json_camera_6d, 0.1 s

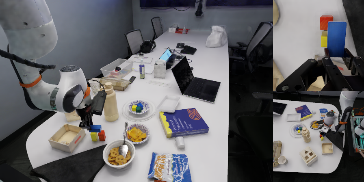R -241 181 771, 2 77 64, -2 64 -77, 29. Camera 677, -4 -85 -53
{"arm": {"position": [-0.241, 0.181, 0.771], "rotation": [1.000, -0.001, -0.029, -0.022, 0.637, -0.771], "gripper": 0.029}}

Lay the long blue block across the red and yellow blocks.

{"arm": {"position": [-0.239, 0.182, 0.770], "rotation": [1.000, -0.009, -0.027, -0.015, 0.640, -0.768], "gripper": 0.000}}
